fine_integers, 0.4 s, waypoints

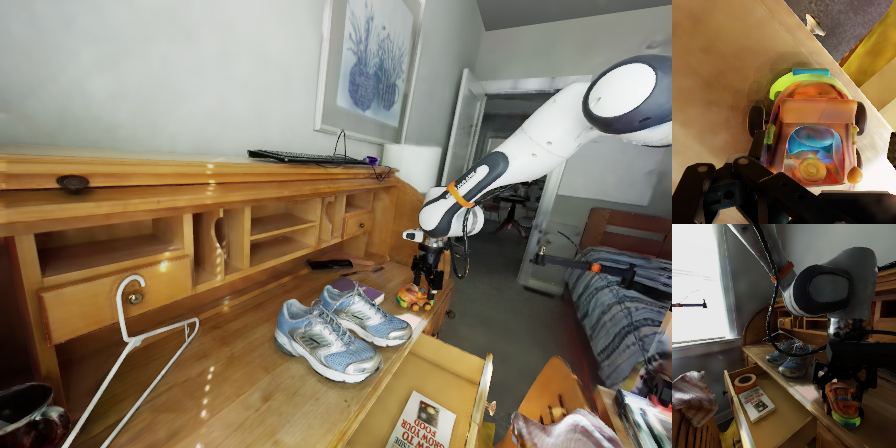R 527 -368 185, -2 2 -100, -69 73 2, 88. Camera 371 475 592, 50 -83 -25, -84 -54 10
52678,-36761,18477,11586,-29109,-358,8779

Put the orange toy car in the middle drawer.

53288,-37219,17942,11491,-29213,-41,8835
